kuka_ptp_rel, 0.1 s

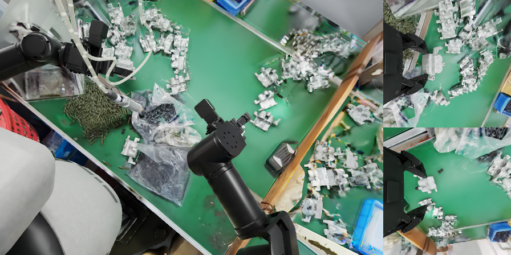R joints -49 -43 74 -115 -9 79 18, 483 -202 95, 48 -4 -88, 84 -26 47, 88. L joints 0 51 -15 -112 113 38 64, 389 278 90, 35 -5 -94, 31 -93 17, 66. Camera 245 -175 915, 16 12 -98, 61 -80 0

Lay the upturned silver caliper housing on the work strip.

R: PTP_REL {A1 6.05, A2 -1.38, A3 -4.37, A4 -2.41, A5 0.37, A6 -2.40, A7 -5.61}
R: GRIP(88.0)
L: PTP_REL {A1 9.89, A2 -1.72, A3 3.87, A4 -5.03, A5 -6.74, A6 -6.87, A7 -4.22}
L: GRIP(25.7)
